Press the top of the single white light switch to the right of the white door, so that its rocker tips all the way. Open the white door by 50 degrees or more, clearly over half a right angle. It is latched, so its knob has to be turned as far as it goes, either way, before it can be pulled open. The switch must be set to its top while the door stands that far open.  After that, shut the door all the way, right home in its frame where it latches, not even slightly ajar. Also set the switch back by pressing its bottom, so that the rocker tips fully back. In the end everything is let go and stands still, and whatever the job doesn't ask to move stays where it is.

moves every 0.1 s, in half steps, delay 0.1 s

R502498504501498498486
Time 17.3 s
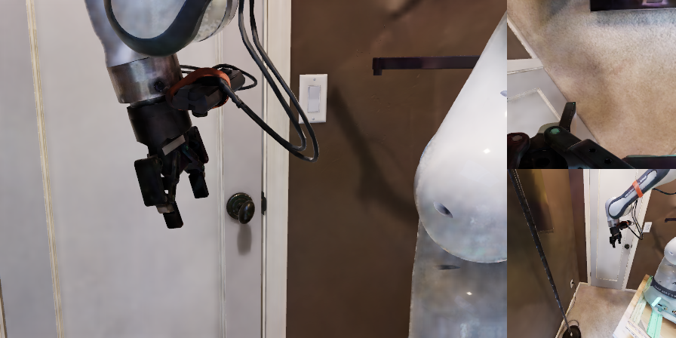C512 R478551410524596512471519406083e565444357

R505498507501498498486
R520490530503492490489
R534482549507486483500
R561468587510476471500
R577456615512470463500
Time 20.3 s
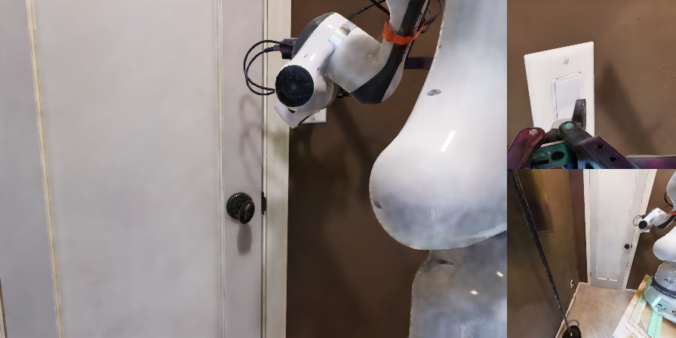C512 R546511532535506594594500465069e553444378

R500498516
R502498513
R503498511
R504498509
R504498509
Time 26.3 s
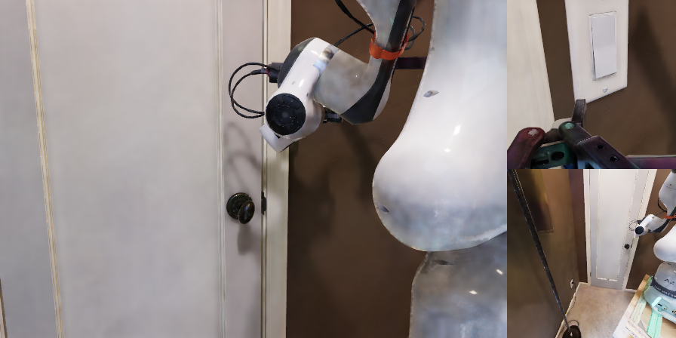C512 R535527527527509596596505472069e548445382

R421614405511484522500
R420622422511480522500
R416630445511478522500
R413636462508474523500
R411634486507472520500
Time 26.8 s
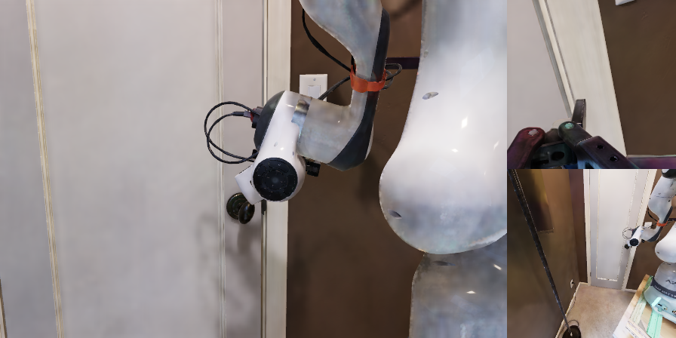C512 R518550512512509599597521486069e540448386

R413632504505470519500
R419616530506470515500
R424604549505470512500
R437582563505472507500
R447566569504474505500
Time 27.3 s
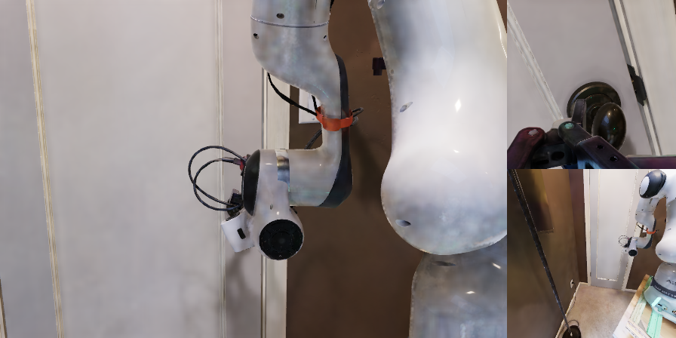C512 R502573513491509599595531506069e523458400

R464546567504480505500
R477530561504484505500e463550537
R488516546503488502500e468538521
R490510534503492502500
R487506518502494501500
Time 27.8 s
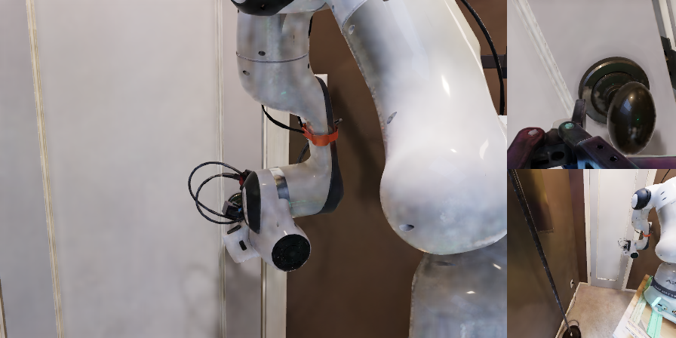C512 R496581524478508597592534518069e516468409

R488504509e468516491
R490502501e475510491
R492502498
R495502497
hold
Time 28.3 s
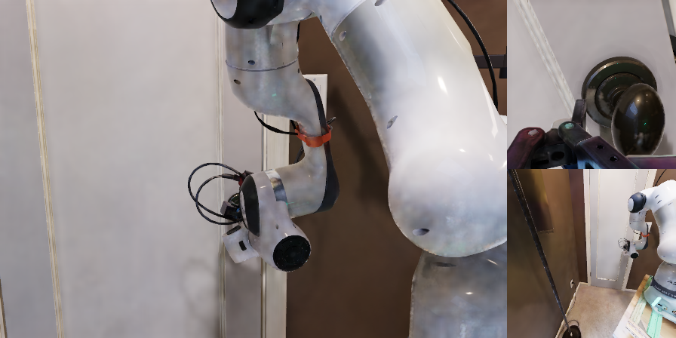C512 R494581525476507597592534520069e512471408

hold
hold
hold
hold
R497498498500498500460
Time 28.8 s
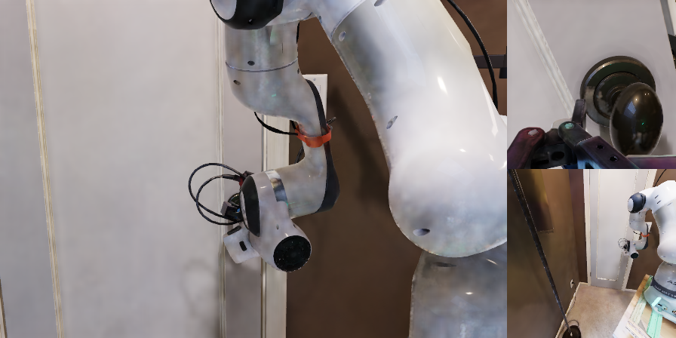C512 R495582525476507597592534520069e511471408

R496498500500498500460
R496498500500498500460
R496498500500498500460e482504487
R496498500499498502460e477506484
R495500497498498503461
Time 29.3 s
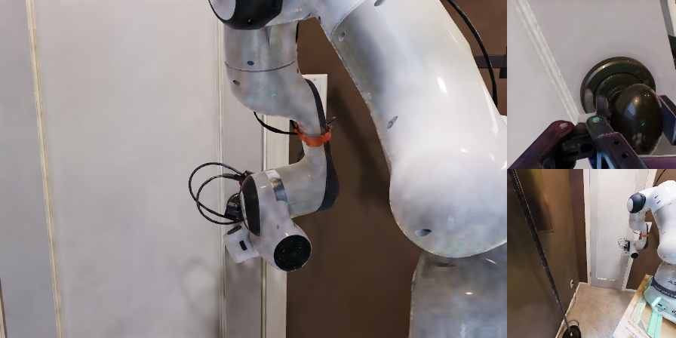C512 R495581526476507597592534520037e511471408

R497500498494500519463
R497500498490500534463
R495500497484500548463e472508480
R495500497480500560490
R494500499480498560490
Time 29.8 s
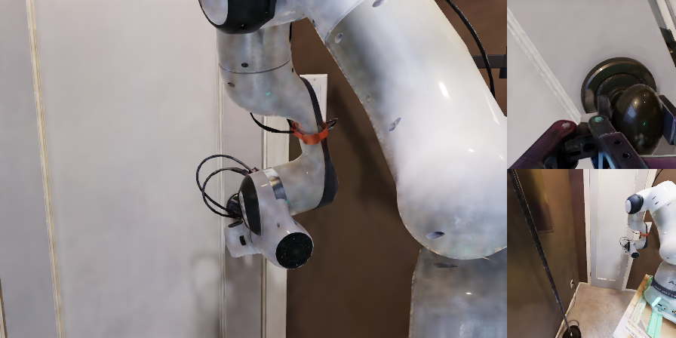C512 R495581526475509596584551517036e507472405

R492500498481498558490e429534451
R492500498483498546490
R492498498488498537490
R492498498491498527490
R493498496494500522490e473516478
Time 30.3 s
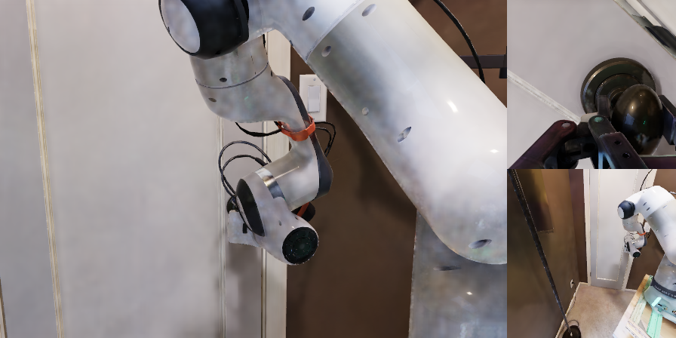C512 R495582525472511595564576510036e498476399

R497498480495502518490
R502498464497506514490
R511498428497514514490
R517498397497522514490e496464434
R524498357498530515490e507444414
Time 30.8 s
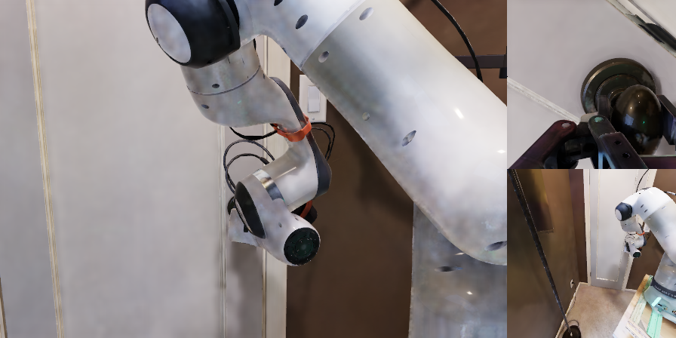C512 R496582522473511596560579507036e494477394

R525498326497536514490
R519498304497538510490
R514498292497538505490
R503496288495536504490
R494496287496536502490
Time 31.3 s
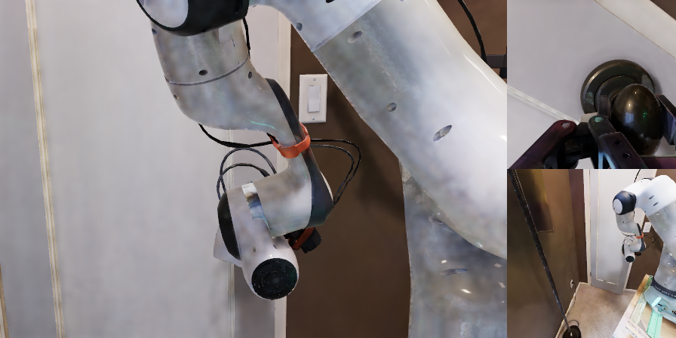C512 R501582496496509599556583495036e494471378

R480496291496536502490
R471496295495534502490
R461496301496534500490e550454443
R452496305494534499490
R442496313494534499490
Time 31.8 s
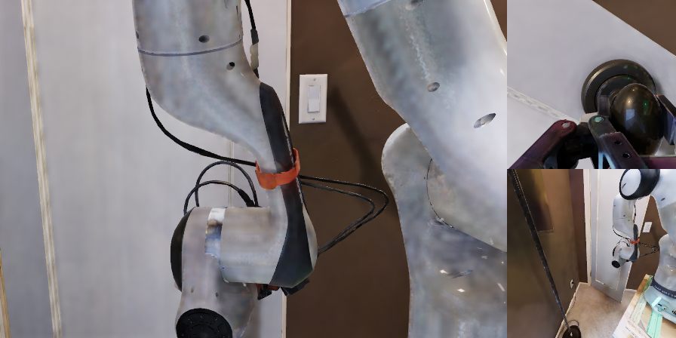C512 R500581461520508598551584482036e500463364

R435496318494534499490
R426496327495536497490
R420496333495536497490
R412496342496538495490
R410496350498540495490
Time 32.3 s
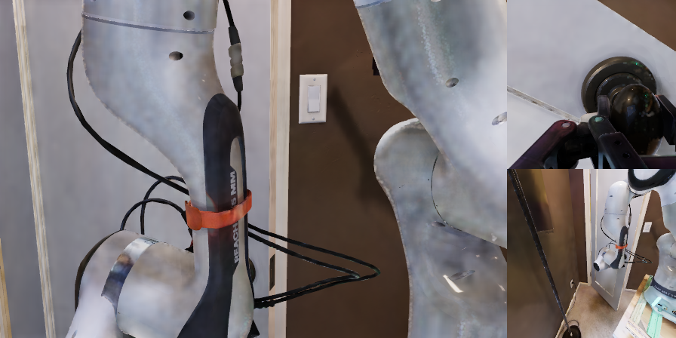C512 R489582427540511591544585470036e501462353

R412494372499538493490
R416494388499536493490
R430494417499530493490
R444494441500526491490
R461494467500518491490
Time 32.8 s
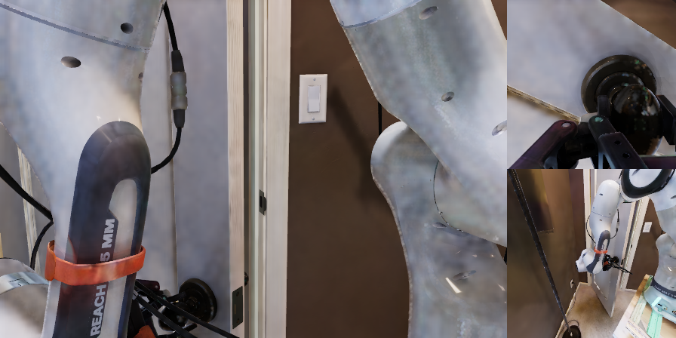C512 R475582403556513582537585461036e496469345

R476494486500514491490
R487496499500510491490
R492496507500508491490
R492496509499506493490
R492496509499506493490
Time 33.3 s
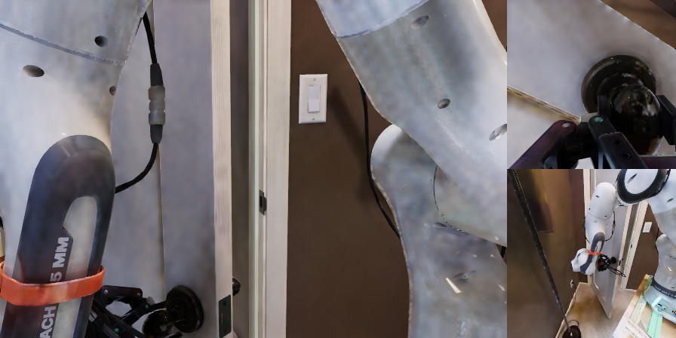C512 R472582399559513580535585460036e494472344

R492496509499506493490
R492496509499506493490
R492496509499506493490
R492496509499506493490
R498496515499504493490
R503496520499504493490
R520496546499496493490
R538496570499490493490
R564496614499480493490
R584496649498470496490
R594496679496462500490
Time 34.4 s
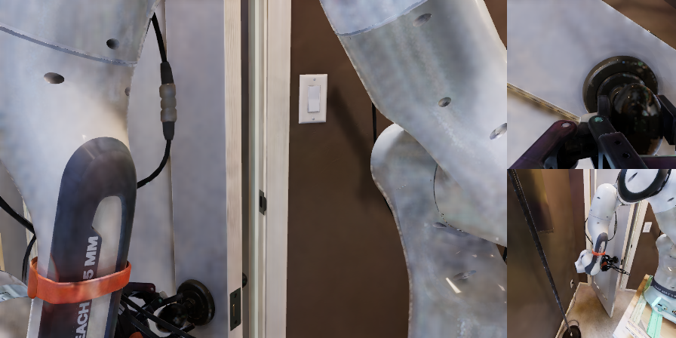C512 R477582406555509583540584464036e495470345

R593496697493458501490
R583496703490458501490
R568496700489458503490
R550496692488460505490
R539496683490460506490
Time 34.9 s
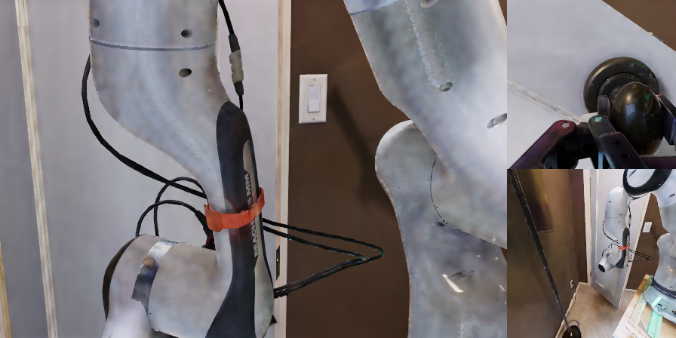C512 R495581443531506595551583479036e500463357

R525496680490462506490
R517496677490462506490e522490600
R506496676493464505490e511504598
R499494676497464505490
R492494672500468504490
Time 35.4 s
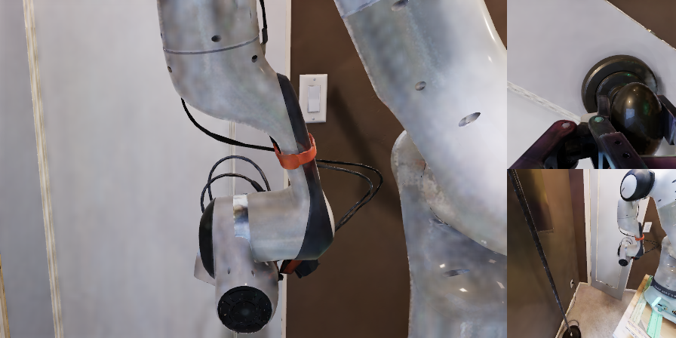C512 R501582478503511599554583489036e501463374

R484492670502470504490
R480492657503474502490
R475492646503476502490
R475492626503480502490
R475492610502482504490
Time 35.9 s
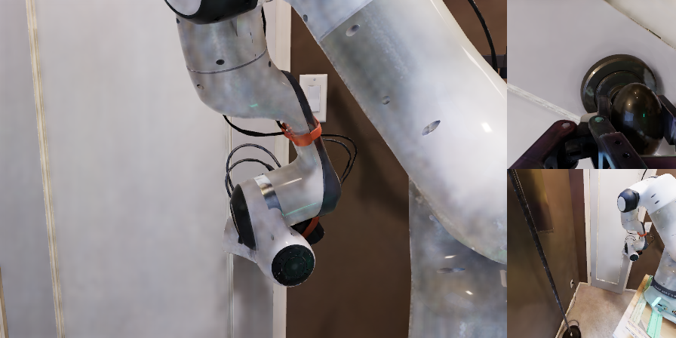C512 R499582506482513597555583499036e498469388

R475492589502486504490
R479492573502488504490e478540527
R482492556502492504490e476538514
R483494546502494505490
R486494536502496505490
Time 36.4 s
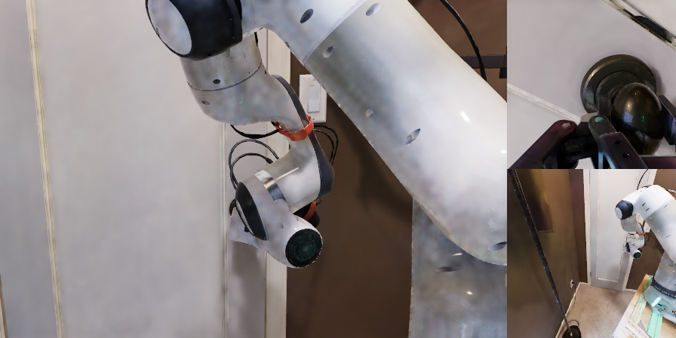C512 R496582520472513595555583505036e495476394

R488494530502498505490
R489494524e476530493
R490494522502496504490e474532490
R490494522
R489494519
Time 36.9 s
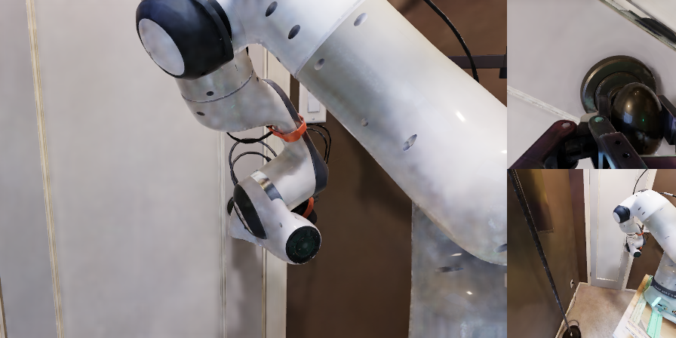C512 R495582524470512595554584506036e491481394

R489494519501496503490
R489494519e473534487
R490494517503496495490e467542481
R490494522508496486490
R489494524512496470490
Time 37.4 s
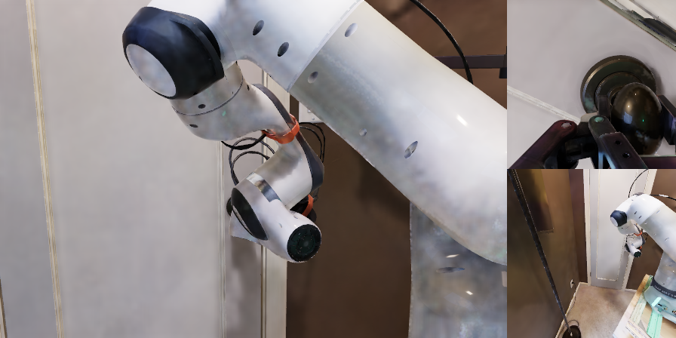C512 R494582526469512594554584507036e487486391

R490494526519496458490
R490494526523498447490e451580465
R491494525526500441490e448590459
R492494523526502450490
R494494519524502458490
